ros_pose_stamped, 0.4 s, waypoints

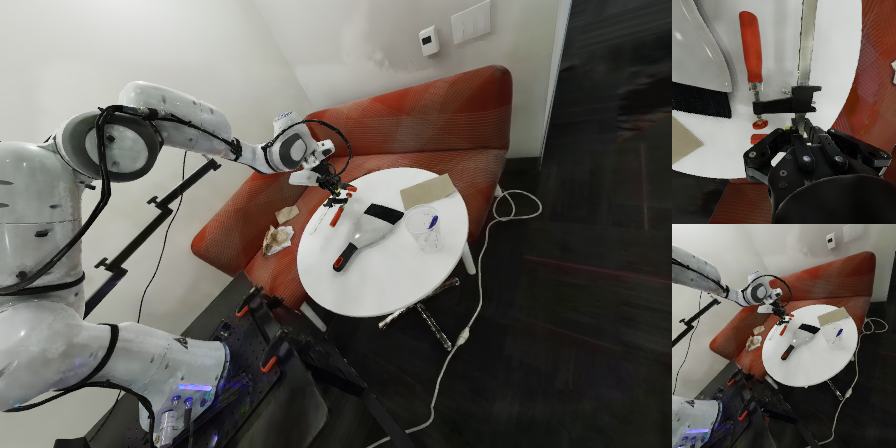R 659 184 62, 1 3 -100, -22 98 2, 20. Camera 367 -524 574, 22 73 -64, 63 -61 -48
pose: {position: {x: 0.6592, y: 0.1838, z: 0.0618}, orientation: {x: -0.109, y: 0.994, z: 0.012, w: 0.005}}
gripper: {position: 0.0198}

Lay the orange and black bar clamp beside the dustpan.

pose: {position: {x: 0.6717, y: 0.1758, z: 0.0223}, orientation: {x: -0.004, y: 1.000, z: -0.001, w: 0.001}}
gripper: {position: 0.0001}
